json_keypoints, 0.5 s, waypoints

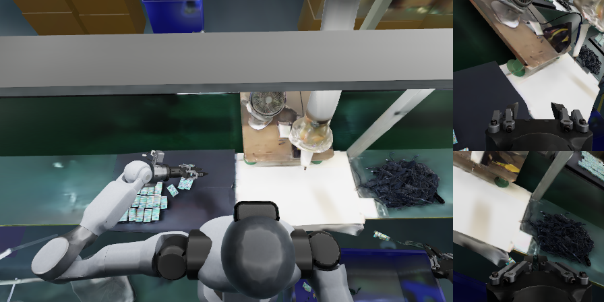R 13 -608 1096, 65 -17 -74, 23 -88 41, 8. L 360 163 943, 22 -81 -55, -62 -55 56, 56. Camera -37 57 1927, 45 0 -89, -2 -100 -1
{"right": {"points": [-64.8, -587.6, 1185.2, 9.9, -596.0, 1090.6, 16.4, -620.8, 1102.1]}, "left": {"points": [333.7, 259.9, 1008.6, 337.0, 142.0, 964.6, 383.9, 183.8, 921.7]}}

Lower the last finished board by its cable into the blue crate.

{"right": {"points": [-119.5, -647.2, 1079.7, -53.3, -660.3, 979.9, -51.6, -679.4, 985.5]}, "left": {"points": [333.4, 260.4, 1007.8, 336.7, 142.5, 964.0, 383.5, 184.4, 920.9]}}
